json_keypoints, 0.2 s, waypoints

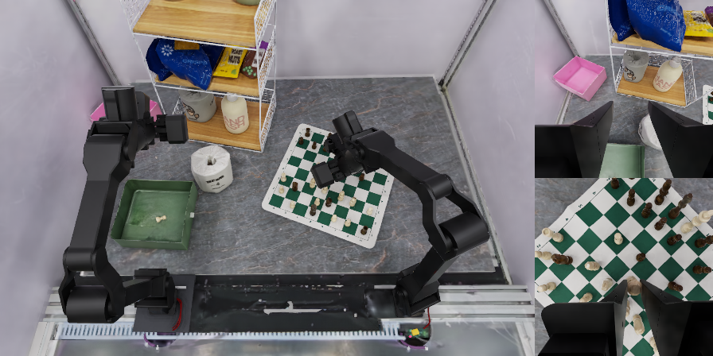R 340 -156 84, 31 14 -94, 41 -91 0, 12. L 353 307 286, 76 2 -65, 3 -100 0, 39. Camera -172 13 946, 49 3 -87, 1 -100 -3
{"right": {"points": [302.4, -171.9, 196.6, 333.1, -141.1, 83.6, 346.2, -170.3, 83.8]}, "left": {"points": [261.4, 304.5, 363.8, 353.8, 277.5, 286.3, 352.2, 336.8, 286.5]}}

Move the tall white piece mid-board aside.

{"right": {"points": [344.1, -189.0, 195.5, 378.5, -164.0, 82.6, 386.8, -188.1, 82.7]}, "left": {"points": [261.5, 304.4, 363.8, 353.9, 276.9, 286.3, 352.3, 337.0, 286.4]}}
